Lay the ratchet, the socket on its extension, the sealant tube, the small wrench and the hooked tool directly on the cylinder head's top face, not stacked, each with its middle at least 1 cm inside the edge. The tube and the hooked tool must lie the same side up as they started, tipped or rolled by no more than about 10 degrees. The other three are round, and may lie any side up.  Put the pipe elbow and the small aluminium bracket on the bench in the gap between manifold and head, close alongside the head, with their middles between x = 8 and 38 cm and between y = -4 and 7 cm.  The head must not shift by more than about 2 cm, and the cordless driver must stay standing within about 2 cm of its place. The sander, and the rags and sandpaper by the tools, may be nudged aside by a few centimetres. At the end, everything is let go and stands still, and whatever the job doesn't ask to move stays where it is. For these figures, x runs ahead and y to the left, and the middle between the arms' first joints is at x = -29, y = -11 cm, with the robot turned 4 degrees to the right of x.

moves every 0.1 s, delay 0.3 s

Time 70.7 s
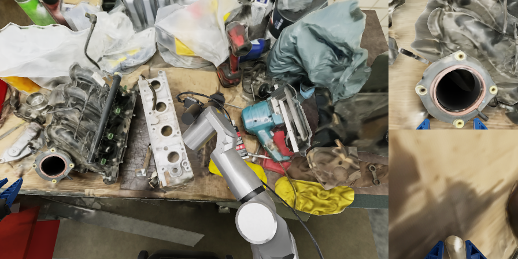C569 R523685351521573565525432569016e533624246 L395623266498570571600499503030e368606170

R493501502500496501500
R494501503500495501500
R495501503500496501500
R495501502500496501500
R496501502500497501508
R496501502500496501500
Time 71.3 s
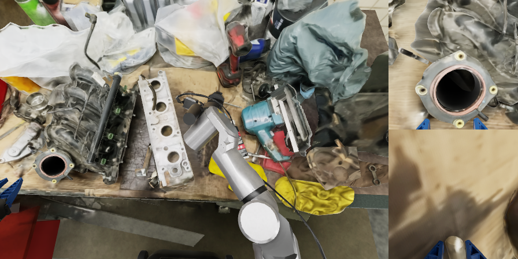C569 R521685352517573566520432570016e534624246 L395623266498570571600499503030e368606170

R496501502500496501500
R495501502499496500500e498501500
R495500503499496500500e495501499
R495500503500496501500
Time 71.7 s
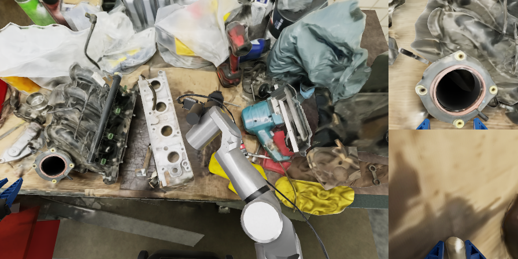C569 R521685353513573567517431571016e535624246 L395623266498570571600499503030e368606170

R495500502500497501500
R497500501
R497500500
R497500499
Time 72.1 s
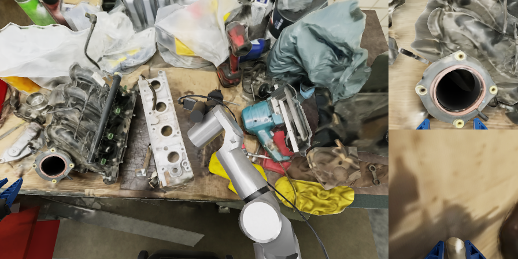C569 R520685355510573567513432572016e535625246 L395623266498570571600499503030e368606170

R497500499
R498500499
R499500500
hold
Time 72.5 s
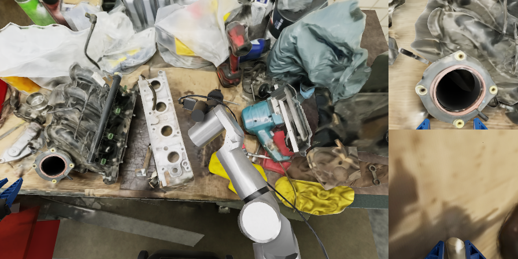C569 R520685355510573567513432572015e534625246 L395623266498570571600499503030e368606170

hold
hold
hold
R500491500500500501514
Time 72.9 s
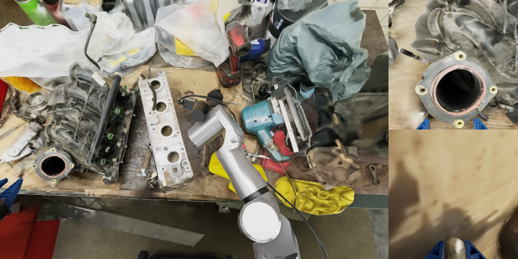C569 R519685355510573567513432572015e534624246 L395623266498570571600499503030e368606170

R500482499500500501505
R502483500500503508500
R504488501500505514500
R509494500499506517500
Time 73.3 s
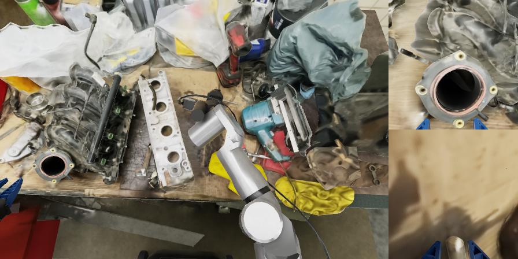C569 R519684354509574567513433573022e536624246 L395623266498570571600499503030e368606170

R508496499498506517500
R506496500499503511500
R505496500500503510500
R505497499500504512500
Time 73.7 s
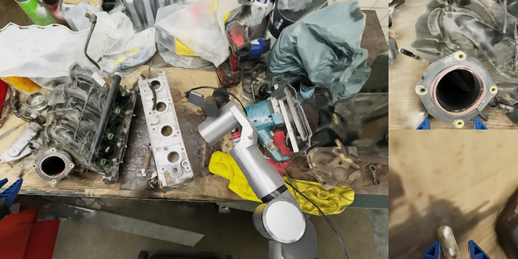C569 R521681353498576565534440572021e546622247 L395623266498570571600499503030e368606170

R507497500499504511500
R505497500499504510500
R505496501500504510500
R506496501500503510500
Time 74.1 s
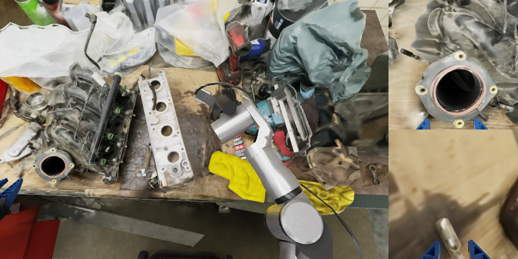C569 R523681352489576564545447572021e553622246 L395623266498570571600499503030e368606170

R505496500500503509500
R505496500500503508500
R504496500499503509500
R505496501499503509500
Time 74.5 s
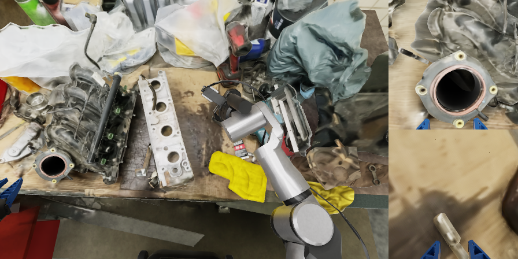C569 R524681352483575563555454570021e557623246 L395623266498570571600499503030e368606170

R506496501500503509500
R506497501501503505500
R504497501500503505500
R503496500500502508500
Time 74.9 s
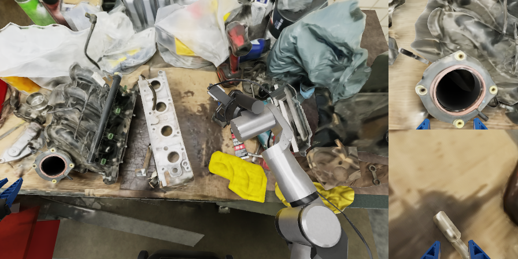C569 R525680352475573563563463568021e561624245 L395623266498570571600499503030e368606170

R507496501500503509500
R508497500499503509500
R503496501500502505500
R504497502
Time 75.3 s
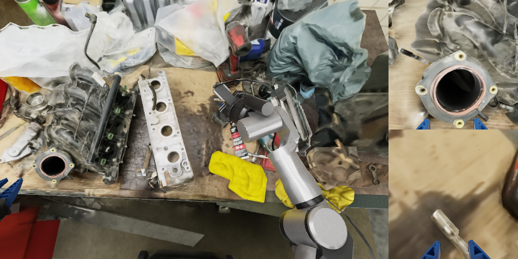C569 R527680351470571563569471566021e564626244 L395623266498570571600499503030e368606170

R501497502
R502497501
R502497501
R502497501
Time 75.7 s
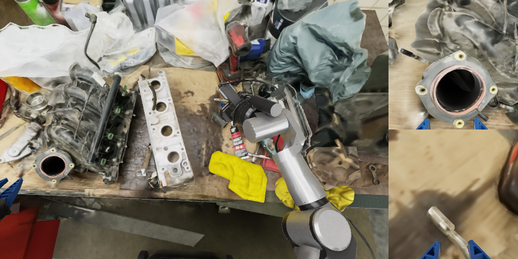C569 R527680351467570563572475565021e566627243 L395623266498570571600499503030e368606170

R501498501
hold
hold
R499500502500500500516
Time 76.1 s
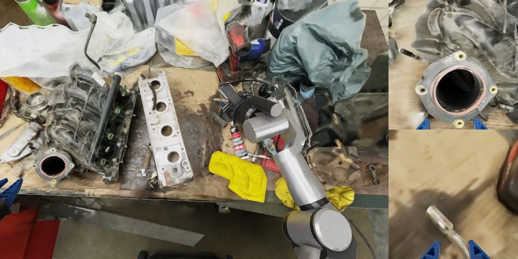C569 R527680351468570564572474565021e566626243 L395623266498570571600499503030e368606170

R498501502500500500516
R497502502500500501510
R497502503
R497503503
R496502502
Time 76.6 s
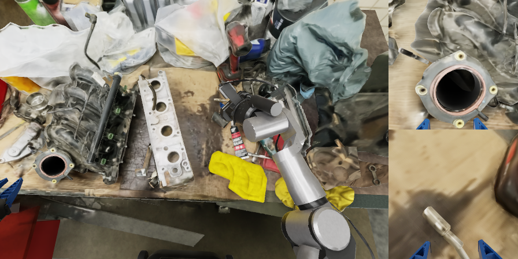C569 R527680352468570564572474565036e565627243 L395623266498570571600499503030e368606170

R496501502
R497501502
R497502502501500501500
R497502503
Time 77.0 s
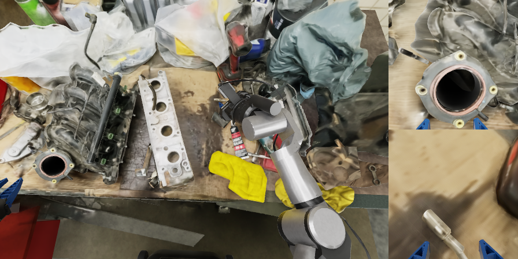C569 R527681353468570564572474565037e563627244 L395623266498570571600499503030e368606170

R497504502
R497505501
R497504500
R498504500
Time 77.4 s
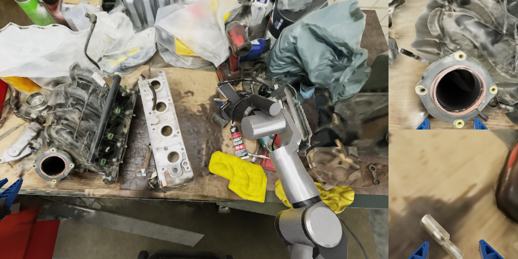C569 R526682354468569565572474564037e562628244 L395623266498570571600499503030e368606170

R499505500
R498505500
R498504499
R498504499
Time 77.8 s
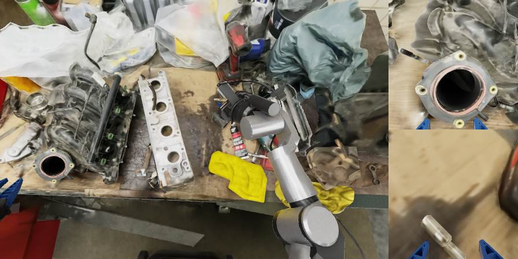C569 R526683354467569565572474564037e561628244 L395623266498570571600499503030e368606170

R499505500
R500506500
R499506499
R498505499
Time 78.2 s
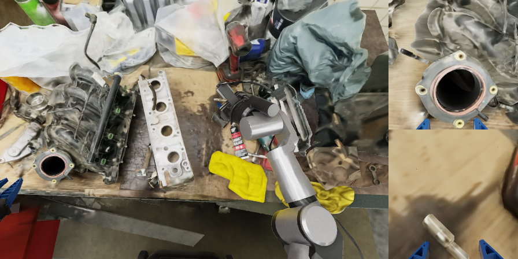C569 R526684354467569565572474564037e560629244 L395623266498570571600499503030e368606170

R500500500
hold
hold
hold
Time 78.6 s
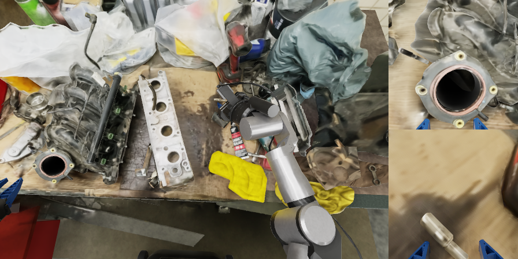C569 R526685354467569565572474564037e560629244 L395623266498570571600499503030e368606170

hold
R499501500501500500463
R499501500501500500463
R501501500500500500477
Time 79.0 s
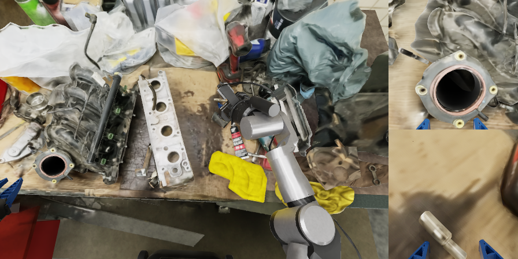C569 R526685354467569565572474564037e560629244 L395623266498570571600499503030e368606170

R502502500499500500486
R502502499500501500486
R501502499500501499486
R500501499
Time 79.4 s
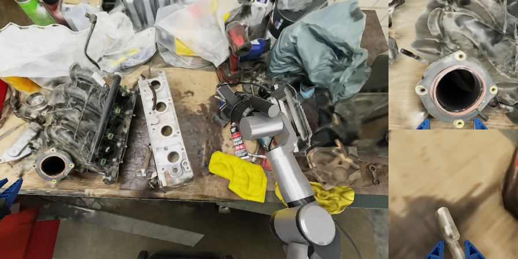C569 R526685355467568565572474564015e560629244 L395623266498570571600499503030e368606170

hold
hold
hold
hold
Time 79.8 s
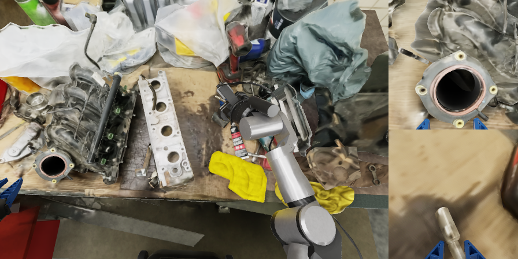C569 R526685355468568565572473564015e560629244 L395623266498570571600499503030e368606170

hold
R497494498
R494488497
R489481497
R487476499501501501490
R475467497500505504490
R465459494499509507490
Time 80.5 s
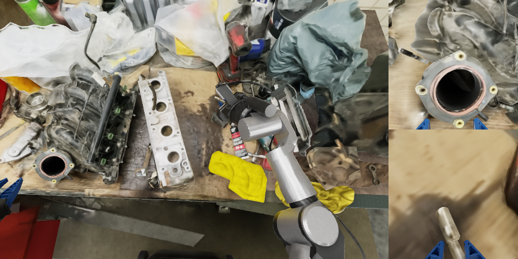C569 R524682353468570564573474564015e561627244 L395623266498570571600499503030e368606170

R457454493500510507490
R459455493500510506490
R457455493499509506490
R455455492499510507490
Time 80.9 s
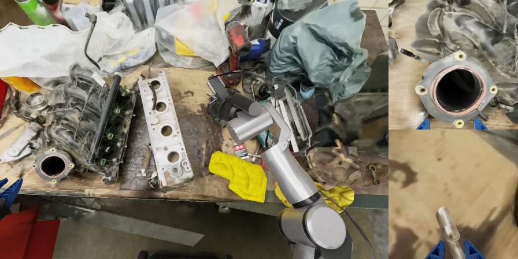C569 R513670351471569566583483554015e560621245 L395623266498570571600499503030e368606170

R456454493499511507490
R457455493499510507490
R457454493499510507490
R458455492500511507490
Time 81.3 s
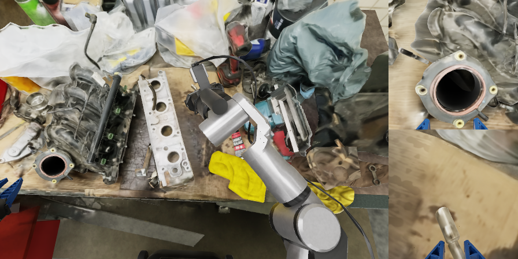C569 R497654348476569568591492540015e550612246 L395623266498570571600499503030e368606170

R472470495501506505490
R488485499
R500495502
R498496500
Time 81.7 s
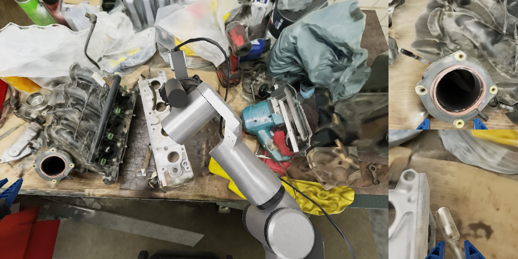C569 R483640345480569570596501528015e536605245 L395623266498570571600499503030e368606170

R496496499
R497496500
R499496501
R499497501
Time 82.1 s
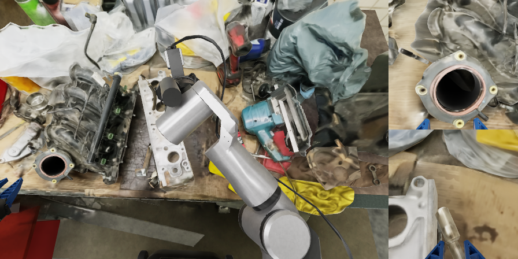C569 R483640345480569570596501527015e535604245 L395623266498570571600499503030e368606170

hold
hold
hold
R490505498e492501499
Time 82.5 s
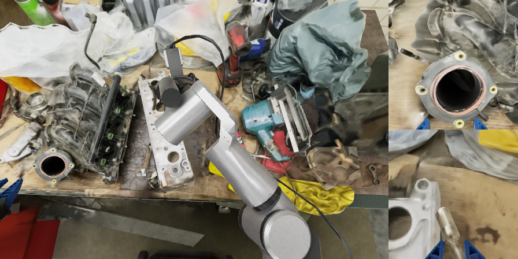C569 R483639345479568570596501527015e534604245 L395623266498570571600499503030e368606170

R471516494e478505497
R465520491e473507496
R480512493e484504497
R497503499
hold
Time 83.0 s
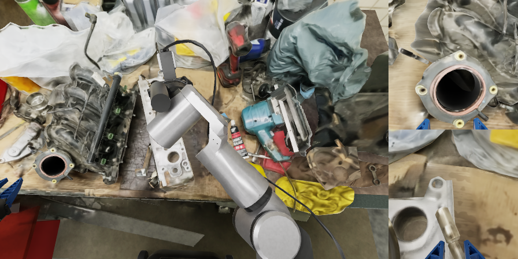C569 R474644343479568570596502527015e530605244 L395623266498570571600499503030e368606170

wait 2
R501502500499501500490
R501503500
R499505500500502500490
R499505500
